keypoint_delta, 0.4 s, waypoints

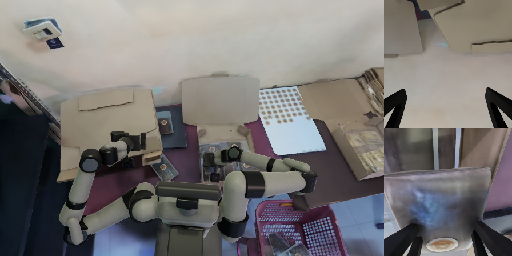R 101 1153 479, -22 95 22, -98 -21 -4, 50. L -237 848 479, 8 61 79, -100 4 7, 89. Camera 1263, 1 86 52, 100 -1 0

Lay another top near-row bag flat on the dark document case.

R482464531493501484502502484
